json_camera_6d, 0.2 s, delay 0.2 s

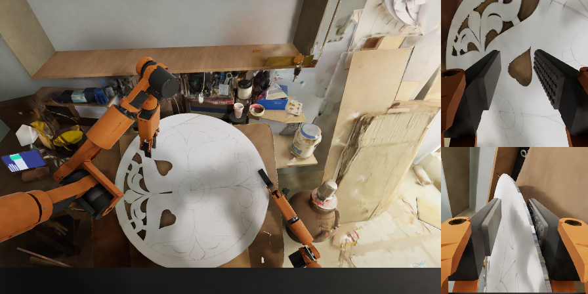R 165 104 833, -51 -81 28, 25 18 95, 27. L -250 10 749, -23 61 76, 16 -74 65, 34. Base. Camera 798, 1 -66 -75
{"right": {"position": [0.165, 0.104, 0.833], "rotation": [0.824, -0.555, -0.110, 0.247, 0.178, 0.953], "gripper": 0.027}, "left": {"position": [-0.250, 0.010, 0.749], "rotation": [-0.960, -0.271, -0.069, 0.163, -0.743, 0.649], "gripper": 0.034}, "base": [0.000, 0.000, 0.000]}

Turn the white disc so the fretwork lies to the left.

{"right": {"position": [0.163, 0.104, 0.847], "rotation": [0.768, -0.554, -0.321, 0.490, 0.187, 0.851], "gripper": 0.041}, "left": {"position": [-0.267, 0.033, 0.704], "rotation": [-0.958, -0.279, -0.064, 0.172, -0.741, 0.649], "gripper": 0.063}, "base": [0.000, 0.000, 0.000]}
